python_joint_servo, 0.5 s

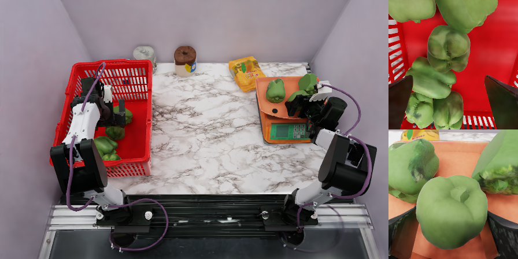R joints -23 91 40 34 -32 -5, 428 -384 145, 95 18 -25, 16 -98 -8, 80. L joints 13 90 69 -43 2 6, 332 383 123, 41 7 -91, 11 -99 -3, 100. Camera -159 45 959, 49 0 -87, 0 -100 0
right.servo_j([-0.395, 1.584, 0.703, 0.587, -0.554, -0.082])
right.gripper.move(0.080)
left.servo_j([0.230, 1.579, 1.196, -0.757, 0.034, 0.110])
left.gripper.move(0.100)

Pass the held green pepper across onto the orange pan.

right.servo_j([-0.399, 1.589, 0.675, 0.589, -0.556, -0.089])
right.gripper.move(0.039)
left.servo_j([0.228, 1.579, 1.189, -0.759, 0.021, 0.108])
left.gripper.move(0.101)
